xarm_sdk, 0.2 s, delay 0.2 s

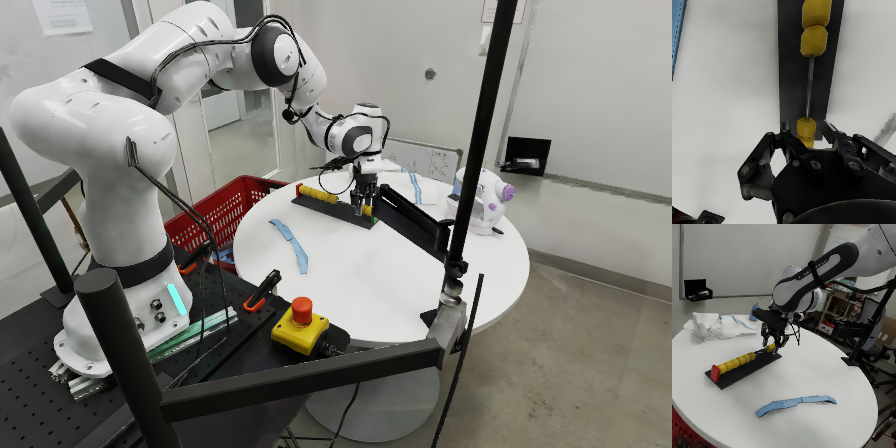R 719 -50 42, 1 1 -100, 100 -3 1, 56. Camera -259 -560 687, 71 45 -54, 53 -85 0
arm.set_servo_cartesian([718.5, -50.0, 42.0, 179.6, -0.3, 88.0])
arm.set_gripper_position(543)

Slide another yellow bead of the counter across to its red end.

arm.set_servo_cartesian([715.5, -49.8, 42.6, 179.9, -0.2, 88.0])
arm.set_gripper_position(537)
